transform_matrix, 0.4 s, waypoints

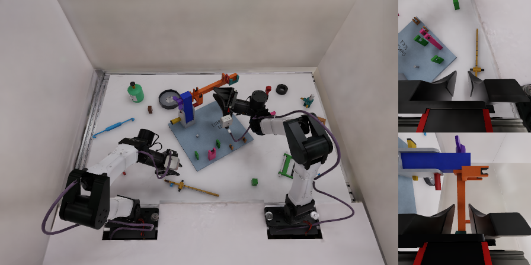R 450 -23 197, 30 95 0, 0 0 100, 35. L 168 129 75, -13 -85 -51, -97 22 -12, 32. Camera -169 41 950, 50 1 -87, -1 -100 -1
right matrix: -0.955 -0.002 0.298 0.450 0.298 -0.001 0.955 -0.023 -0.001 1.000 0.002 0.197; gripper: 0.035
left matrix: -0.213 -0.968 -0.134 0.168 -0.475 0.223 -0.851 0.129 0.854 -0.117 -0.507 0.075; gripper: 0.032

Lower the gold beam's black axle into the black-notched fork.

right matrix: -0.955 -0.003 0.298 0.450 0.298 -0.002 0.955 -0.023 -0.002 1.000 0.002 0.197
left matrix: -0.136 -0.963 -0.232 0.132 -0.485 0.269 -0.832 0.125 0.864 0.000 -0.504 0.056
